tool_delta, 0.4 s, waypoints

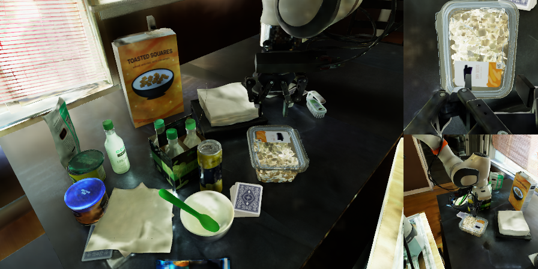R 159 367 563, 1 100 -5, -100 2 6, 57. Camera 533, -3 60 80, 100 5 0

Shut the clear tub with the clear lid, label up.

R521469474498505500530
